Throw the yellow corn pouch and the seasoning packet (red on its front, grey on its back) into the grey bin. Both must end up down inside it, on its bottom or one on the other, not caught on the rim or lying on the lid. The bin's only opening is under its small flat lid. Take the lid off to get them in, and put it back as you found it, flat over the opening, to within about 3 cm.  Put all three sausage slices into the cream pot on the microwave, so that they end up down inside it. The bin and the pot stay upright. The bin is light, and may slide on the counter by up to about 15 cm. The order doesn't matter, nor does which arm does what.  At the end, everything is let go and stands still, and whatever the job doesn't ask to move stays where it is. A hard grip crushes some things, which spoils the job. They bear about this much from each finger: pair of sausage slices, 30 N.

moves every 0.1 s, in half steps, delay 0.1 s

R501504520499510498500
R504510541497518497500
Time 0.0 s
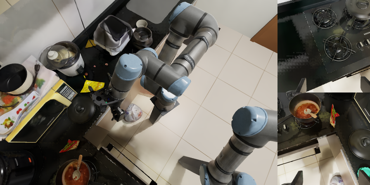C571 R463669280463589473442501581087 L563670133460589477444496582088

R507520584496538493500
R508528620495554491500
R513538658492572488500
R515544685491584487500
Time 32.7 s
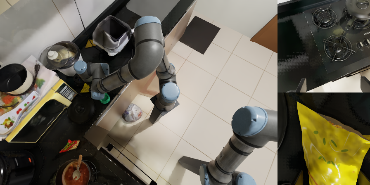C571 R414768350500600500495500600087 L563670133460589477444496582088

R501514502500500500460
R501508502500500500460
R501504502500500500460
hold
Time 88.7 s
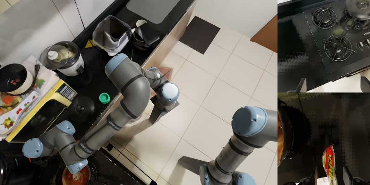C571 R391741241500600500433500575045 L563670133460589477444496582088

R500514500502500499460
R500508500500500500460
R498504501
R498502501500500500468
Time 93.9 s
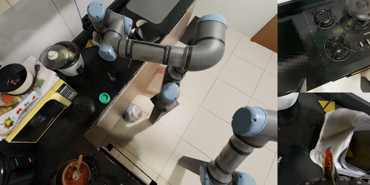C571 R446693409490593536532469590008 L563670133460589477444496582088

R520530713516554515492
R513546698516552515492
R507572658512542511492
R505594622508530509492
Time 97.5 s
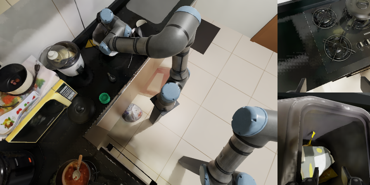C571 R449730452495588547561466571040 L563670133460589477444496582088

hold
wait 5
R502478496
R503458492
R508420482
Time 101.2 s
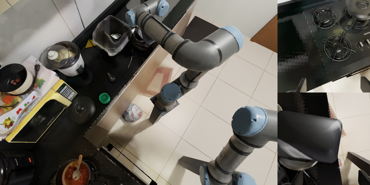C571 R515712437509600503570496429087 L563670133460589477444496582088

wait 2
R511508501505498509460
R521514503512494516460
R545526506523490533460
R565534508532486546490
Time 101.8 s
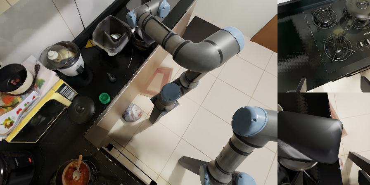C571 R516713438506600505571499429080 L563670133460589477444496582088

R586544510542482561466
R600550512551480572482
R610552511557478578493
R615552511561478582493
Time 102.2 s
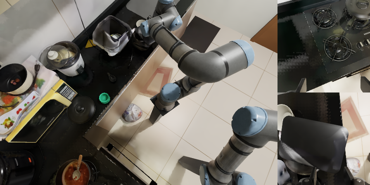C571 R525719439482596519572526436044 L563670133460589477444496582088

R616552508562478581500
R614552507562478581500
R593556504558482577500
R571558502556486571500
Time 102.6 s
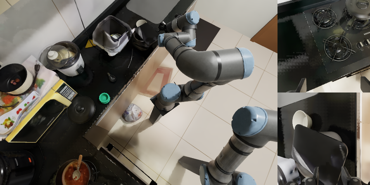C571 R540727442445574539559567455040 L563670133460589477444496582088

R545566500552492569500
R523574499549496566500
R503576500544498560500
R489576502539498554500
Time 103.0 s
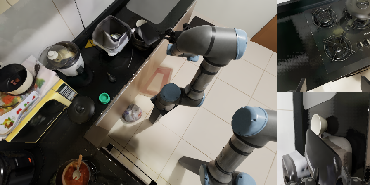C571 R545733443428549549540587472040 L563670133460589477444496582088

R468562509528498539500
R455548518519498528500
R446532523512498516500
R443520528505498509500
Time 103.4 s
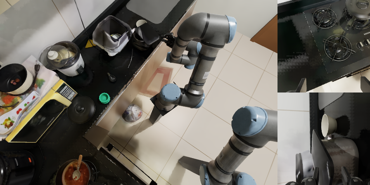C571 R542741445421529554524596484040 L563670133460589477444496582088

R454510524
R470506518
R482504510500500500460
R490502506500500500460
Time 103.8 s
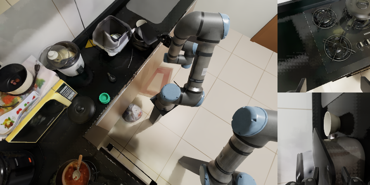C571 R537742448420526554521597485040 L563670133460589477444496582088

R494502502500500500460
R497502503
R498500501500500500473
R500500500500500500486
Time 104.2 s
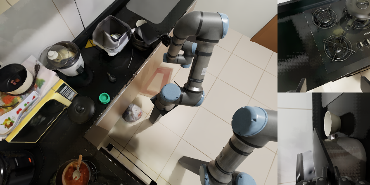C571 R536742448420526554521597486014 L563670133460589477444496582088

R500500500500500500486
R500500500500500500486
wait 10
R502480499
R503460497
R502430496
R503406495
R503384495501496502490
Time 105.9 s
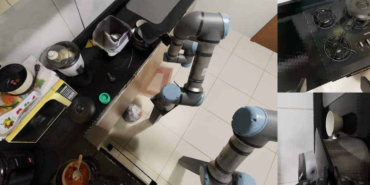C571 R536737448420526554521597485012 L563670133460589477444496582088

R503370495501494502490
R493362495503492503489
R483360496503490503490
R449380499504488505490
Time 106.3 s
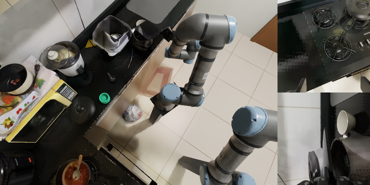C571 R536724448419525553521597486009 L563670133460589477444496582088

R415400502504486505490
R382432504504486505490
R361456507504486505490
R349474506504486505490
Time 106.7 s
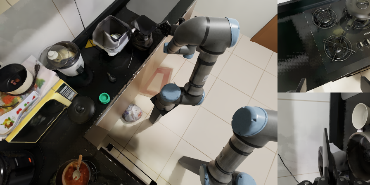C571 R528712448416523548520597488009 L563670133460589477444496582088

R342484507504486505490
R341490508502486506490
R338494508502488506490
R338494508502488506490
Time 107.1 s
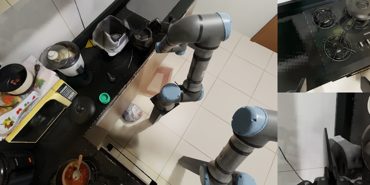C571 R507710449412521543518598490009 L563670133460589477444496582088

R338496508504488505490
R338496508504488505490
R338498508503488503490
R355514509503488503490
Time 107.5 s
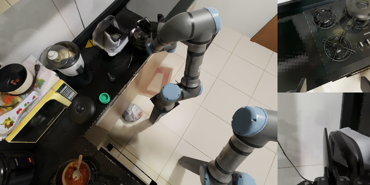C571 R490710450410519540517598492009 L563670133460589477444496582088

R374530511503490503490
R407544509501494502490
R434554509
R460554506
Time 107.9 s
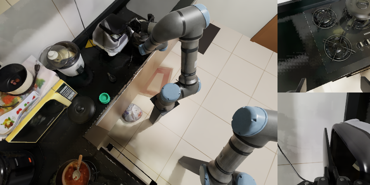C571 R473714452408518536516598494009 L563670133460589477444496582088

R477550504
R489536502
R493522501
R497512500
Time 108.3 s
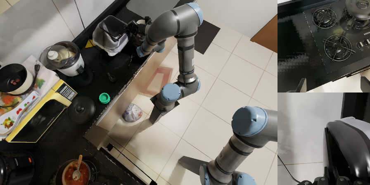C571 R471719452408518536517598494009 L563670133460589477444496582088

R497504500
hold
hold
hold
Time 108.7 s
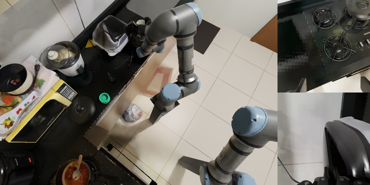C571 R470720452408518536516598494010 L563670133460589477444496582088

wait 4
R500500500500500500514
R500500500500500500512
R500500500500500500512
R500500500500500500512
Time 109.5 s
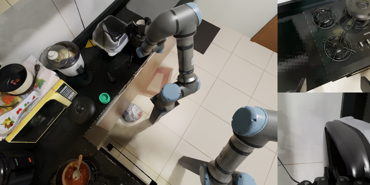C571 R470720452408518536516598494016 L563670133460589477444496582088

R500500500500500500506
hold
hold
hold
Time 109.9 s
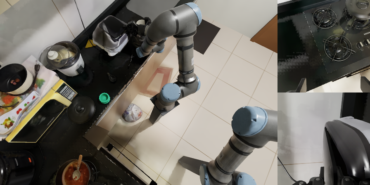C571 R470720452408518536516598494022 L563670133460589477444496582088

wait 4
R503500500496500493500
R504502499493500482500
R507500496488500468500
R509500495483500456500
R510500494481500448500
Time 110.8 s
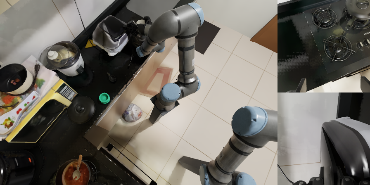C571 R471720452410524535523597491022 L563670133460589477444496582088

R512502492479500445500
R513502491479498442500
R515502490477498440500
R525496486478498437500
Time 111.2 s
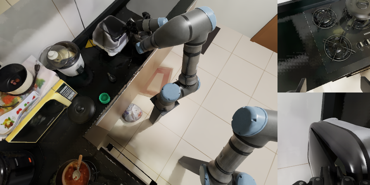C571 R472721452418547532544588483022 L563670133460589477444496582088

R534490484476498436500
R539478477474500433500
R542468472474500430500
R515428456470506426540
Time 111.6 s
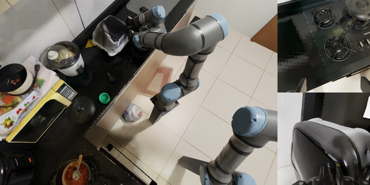C571 R475720451436573525568569473022 L563670133460589477444496582088

R489390441467512422540
R460370429467526428540
R439362423468540435540
R439378429473542447540
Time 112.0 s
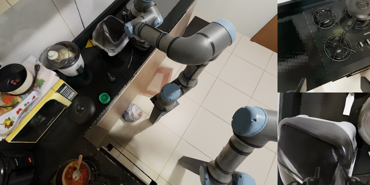C571 R474711446459590517581544462043 L563670133460589477444496582088

R444396438479542457536
R459426456488530471525
R475454471493520482525
R487476485496512490515
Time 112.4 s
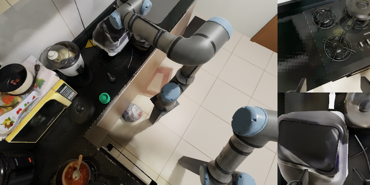C571 R467698438480597513580524446078 L563670133460589477444496582088

R493488492499506496500
R497494497
R499496498
hold
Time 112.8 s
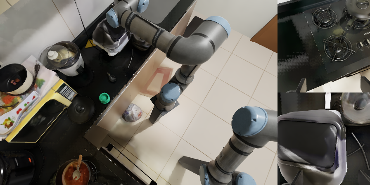C571 R466696437483598513579521442087 L563670133460589477444496582088

hold
hold
hold
hold
